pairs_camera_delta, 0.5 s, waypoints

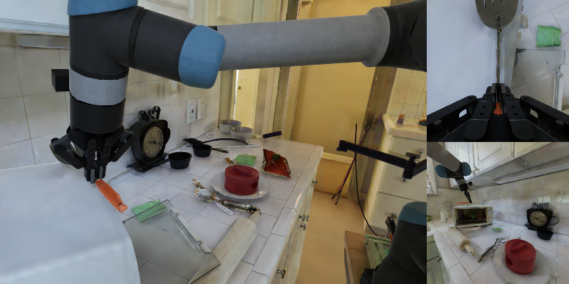R -207 52 485, -27 80 54, 78 -15 61, 5. Camera 466, 5 -95 -31

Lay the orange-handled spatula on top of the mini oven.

position x=-18 y=+17 z=-12 rotation rx=+0.5 ry=-1.3 rz=-0.3 grip=-5
